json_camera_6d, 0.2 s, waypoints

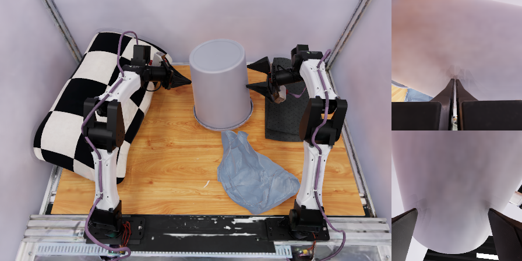R 200 -195 984, -88 12 46, -13 87 -48, 87. L -33 -190 1026, 86 -7 50, 32 -69 -65, 0. Camera 962, -3 -50 -87
{"right": {"position": [0.200, -0.195, 0.984], "rotation": [0.453, 0.483, 0.749, -0.131, 0.867, -0.480], "gripper": 0.087}, "left": {"position": [-0.033, -0.190, 1.026], "rotation": [-0.388, -0.721, 0.574, 0.324, -0.690, -0.647], "gripper": 0.000}}

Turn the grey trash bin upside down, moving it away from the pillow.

{"right": {"position": [0.179, -0.170, 1.013], "rotation": [0.441, 0.519, 0.732, -0.096, 0.838, -0.537], "gripper": 0.087}, "left": {"position": [-0.002, -0.177, 1.025], "rotation": [-0.297, -0.768, 0.568, 0.284, -0.639, -0.715], "gripper": 0.000}}
